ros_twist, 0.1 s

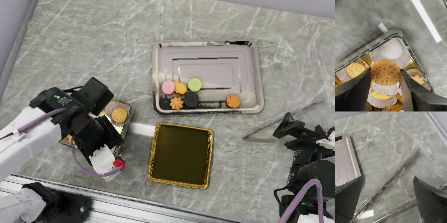R 340 -322 118, 97 -18 -18, -20 -98 -9, 83. L 194 194 88, -24 -29 -93, -77 63 0, 46. Camera 146 4 767, 23 5 -97, 20 -98 -1

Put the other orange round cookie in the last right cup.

right_twist: {linear: {x: 0.000, y: 0.000, z: 0.000}, angular: {x: 0.00, y: 0.00, z: 0.00}}
right_gripper: {position: 0.083}
left_twist: {linear: {x: 0.000, y: 0.000, z: 0.000}, angular: {x: 0.00, y: 0.00, z: 0.00}}
left_gripper: {position: 0.033}
